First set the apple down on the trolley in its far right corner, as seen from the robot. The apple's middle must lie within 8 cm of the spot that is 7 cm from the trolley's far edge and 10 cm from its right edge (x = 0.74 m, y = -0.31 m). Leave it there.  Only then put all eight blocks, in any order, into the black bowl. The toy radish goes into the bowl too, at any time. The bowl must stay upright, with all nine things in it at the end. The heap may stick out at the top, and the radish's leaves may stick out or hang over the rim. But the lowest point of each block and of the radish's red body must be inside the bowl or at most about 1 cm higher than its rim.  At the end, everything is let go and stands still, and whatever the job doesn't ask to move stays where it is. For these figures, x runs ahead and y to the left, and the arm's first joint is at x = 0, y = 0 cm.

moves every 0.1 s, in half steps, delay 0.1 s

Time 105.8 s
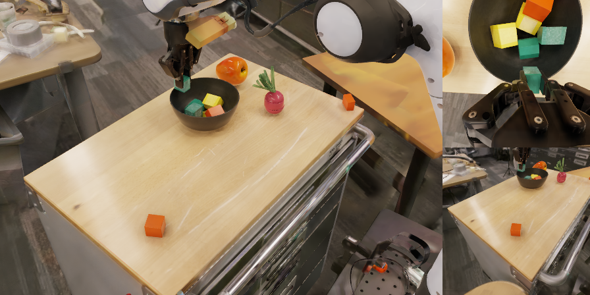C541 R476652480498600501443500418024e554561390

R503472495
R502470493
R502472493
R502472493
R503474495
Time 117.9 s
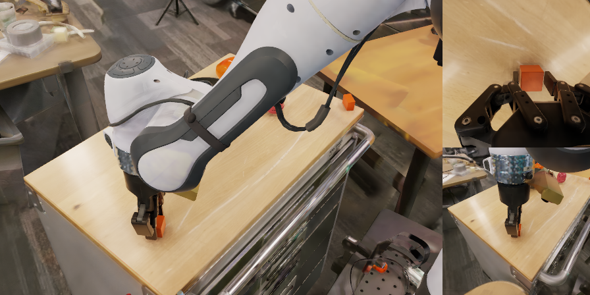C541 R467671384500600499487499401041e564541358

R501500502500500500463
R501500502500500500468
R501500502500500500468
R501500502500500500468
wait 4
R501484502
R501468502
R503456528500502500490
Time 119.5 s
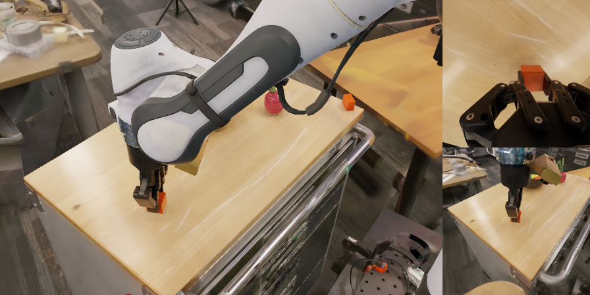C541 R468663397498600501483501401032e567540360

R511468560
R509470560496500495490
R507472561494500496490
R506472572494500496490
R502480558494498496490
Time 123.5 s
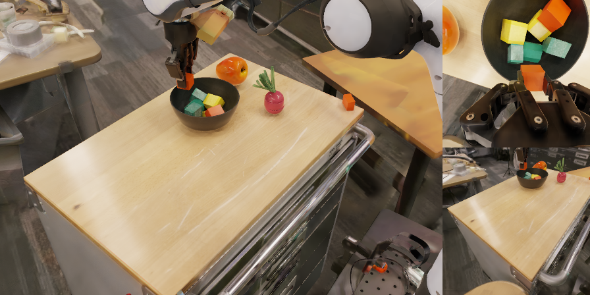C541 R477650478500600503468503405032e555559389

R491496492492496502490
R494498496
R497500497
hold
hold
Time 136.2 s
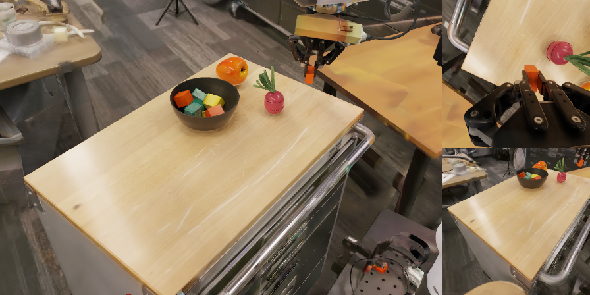C541 R551646481496600502402495517019e586538372

R462450487495524491490
R456448487495526491490
R441444486495528491490
R456452489497522490490
R453456490496522489490
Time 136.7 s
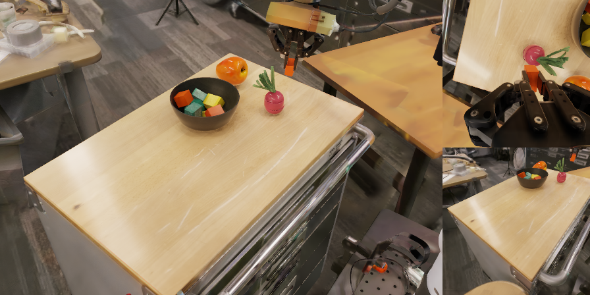C541 R537639479495600502405494531019e584538371

R448460489496524489490
R436458491496528489490
R453466496496522489490
R449472498496522489490
R444478497496526489490
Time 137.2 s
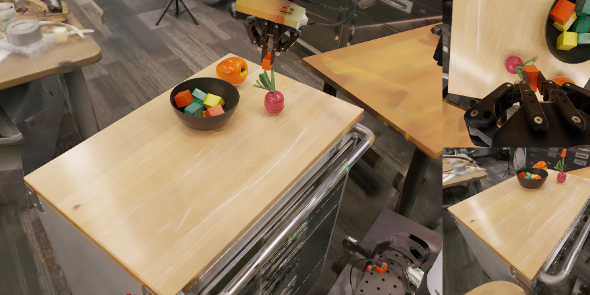C541 R525635477495600502409494541019e581539371

R431478495496530489490
R448480496496522489490
R446492496496524489490
R442504498496526489490
R438512497496528489490
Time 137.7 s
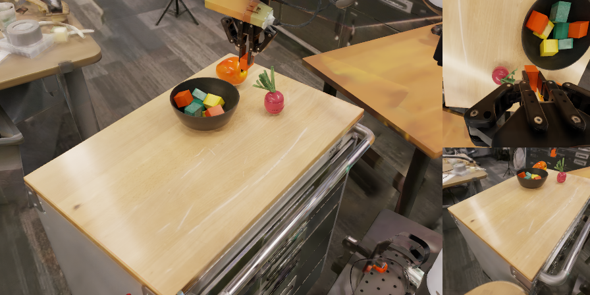C541 R512634475495600502414495552019e576541373

R444526497497528490490
R456534500497526490490
R470534504498522492490
R480524509500518494490
R484518509501516496490
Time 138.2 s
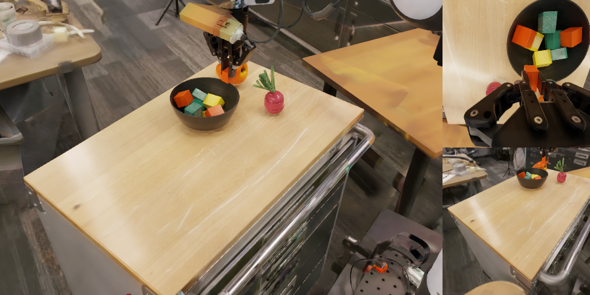C541 R503643473499600500422499562019e570544377

R488512508501516497490
R490510507501514497490
R492508507501514497490
R493508504501512497490
R494502502501510497490
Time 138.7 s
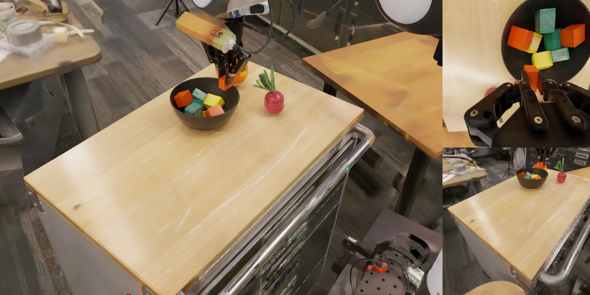C541 R502647474499600501425499566019e568546379

R494502502501510497490
R496504501499508498490
R497504499499508498490
R498500501499508498490
R500496500501508497490
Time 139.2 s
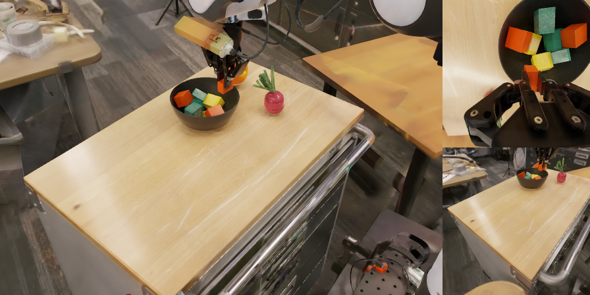C541 R501650474499600500426499567019e567547379

R500492500501506497490
R500490500501506497490
R500490500501506497490
R500490500501506497490
R502490499501506497490
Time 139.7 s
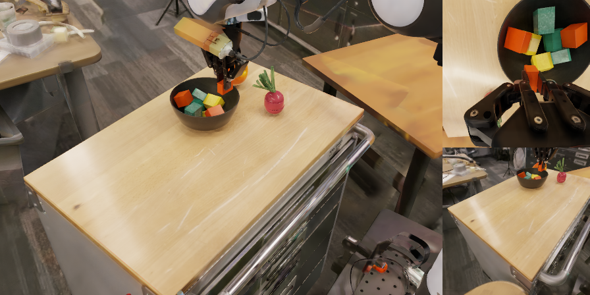C541 R500650474499600501427499568019e566547379

R503490501
R505490503
R505490503
R506492500
R506496498
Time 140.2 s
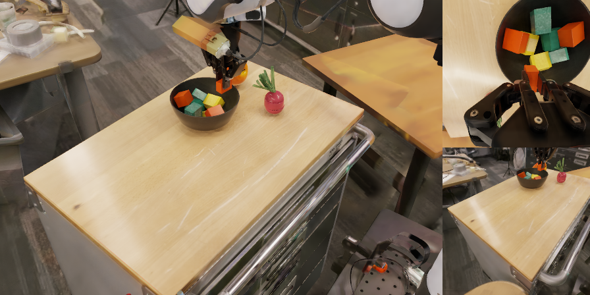C541 R500649475499600501428498570019e566547379

R505498496
R505498496
R505498496
R503498497
hold
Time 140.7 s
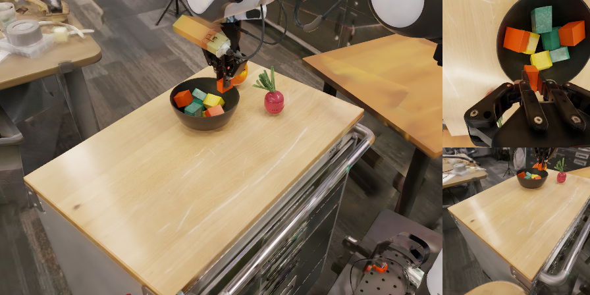C541 R501649475500600501428499569019e566547379

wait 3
R501514502
R502526506
R502540506
R502554506
R500556506
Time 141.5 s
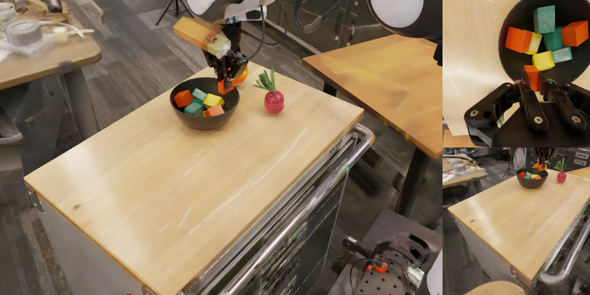C541 R501650474501600500428500569019e566547379

R497554509
R494546513
R493542511
R493532511
R492524509
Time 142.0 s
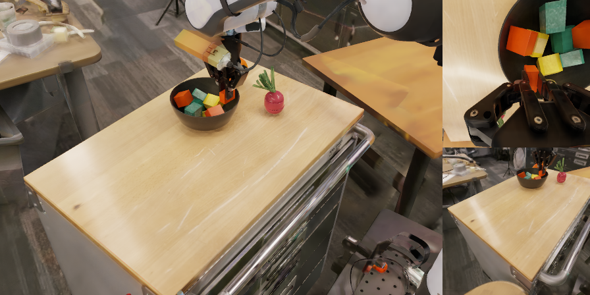C541 R502657474503600500428502569019e564548381

R492518509502500506514
R492516509502500506512
R494514506502500506512
R495512504
R496506501
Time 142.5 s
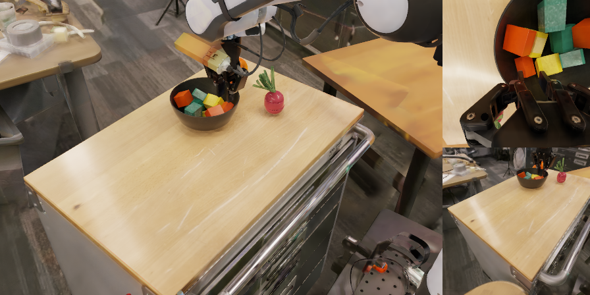C541 R502659475502600501428500570031e564549381

hold
hold
hold
hold
hold
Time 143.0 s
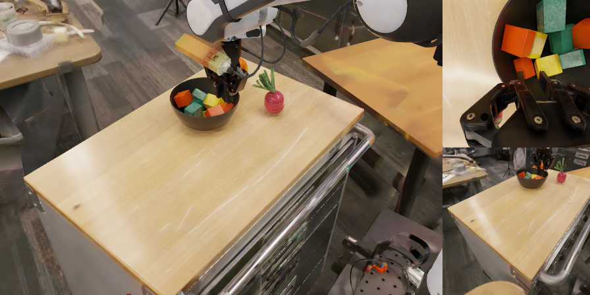C541 R501660475500600501428499570031e564549382

hold
R500480500
R500462500
R516434505494508496500
R536410507489518491500
R565404513482532485526
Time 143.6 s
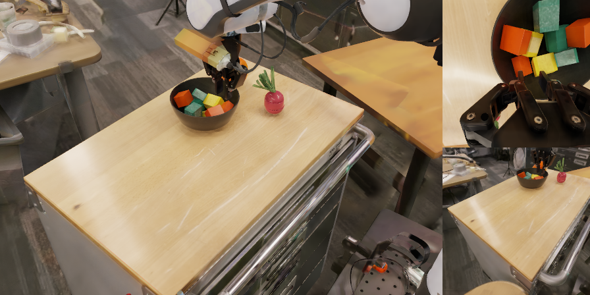C541 R501656476500600501429499570031e564549381

R585408521479542481526
R590426524479544481523
R581444522481540481514
R567460518484536482505
R542478512487526485500
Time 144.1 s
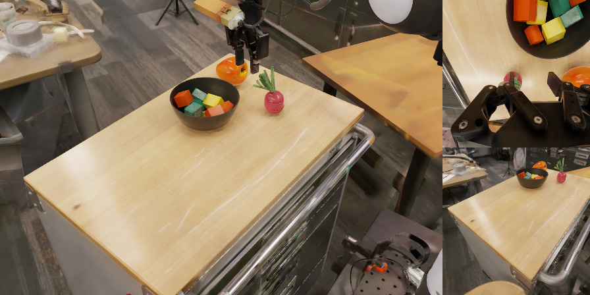C541 R516641480506599489445512583057e568548383

R531488511489522487500
R528492510489520487500
R529492512492520488500
R529490512492518488500
R526490508493518490500
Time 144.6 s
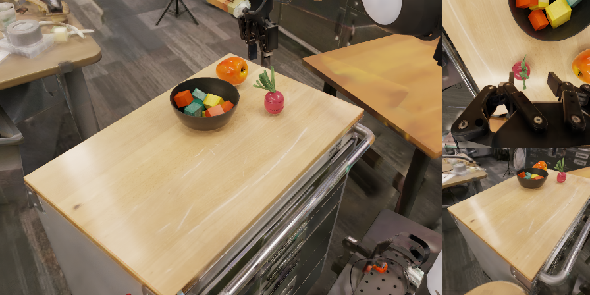C541 R523638482509598483455519587057e568550386

R519492506493516490500
R516496505495514491500
R516502505495512491500
R516506503495510491500
R513504502495510491500
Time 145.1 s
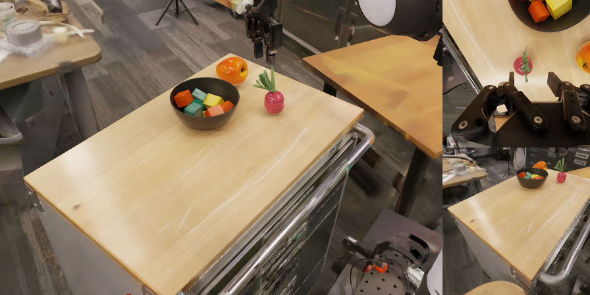C541 R525638483510598481459522588057e568551388

R511500501496508493500
R506496500496508493500
R506494500496508493500
R506494500498508492500
R506494500498508494500
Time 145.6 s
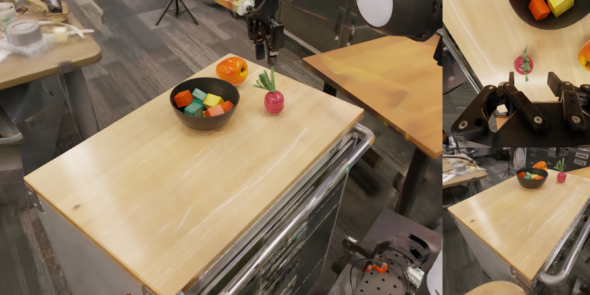C541 R526639483510597480460523589057e567552388

R504496501498506494500
hold
hold
hold
hold
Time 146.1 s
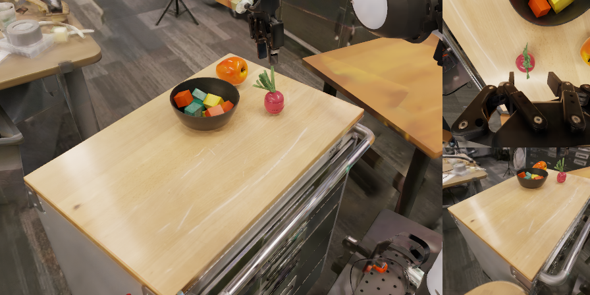C541 R527639483512597478463525590057e566553389

hold
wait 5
R503516495
R506534492
R508562485
R509586482
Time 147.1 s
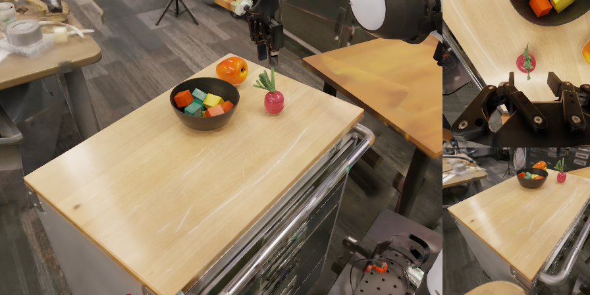C541 R528640483513597477464526589057e566553389

R506576487
R504568486
R503556489
R499548490504498505500
R499542492504498505500
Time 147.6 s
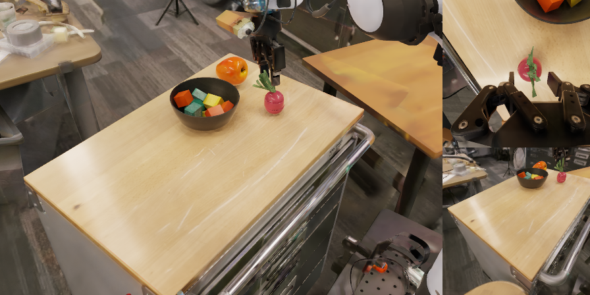C541 R529652480514596476464527589057e565553389

R498530494504498505500
R497520497504498505500
R494514500504498505460
R494510500506498504460
R494510500506496504460
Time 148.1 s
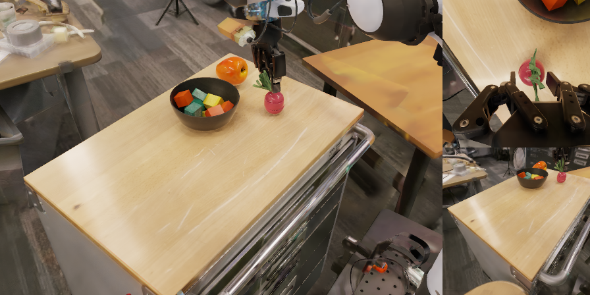C541 R530656479513596476465527590048e565553389

R495508497503496503460
R498502494501498504466
R501496496501498502475
R501494496501498502484
R501494497501498502485
